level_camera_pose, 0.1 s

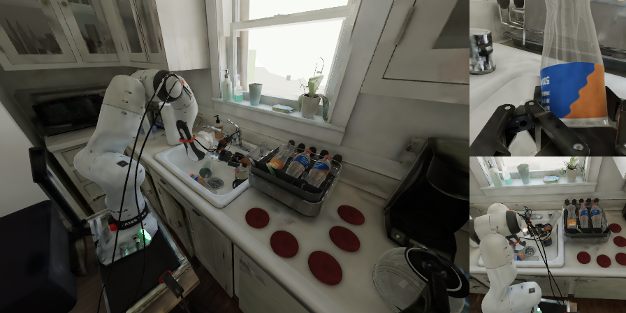R 72 544 787, 93 14 -33, -31 -11 -94, 65. Camera 563, 0 54 84, 100 0 0
R518636447593514467469489406065

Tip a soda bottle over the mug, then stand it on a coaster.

R524630447595505469469495405026
